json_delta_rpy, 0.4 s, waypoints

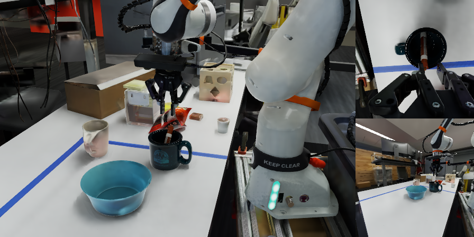R 293 -174 169, 2 5 -100, 97 -22 1, 29. Camera 161 746 551, 10 -91 -40, -99 -11 0

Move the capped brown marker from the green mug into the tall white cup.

{"arm": {"position": {"x": -0.4, "y": 4.7, "z": -90.0}, "rotation": {"roll": 0.1, "pitch": 0.6, "yaw": -2.2}, "grip": 0.32}}
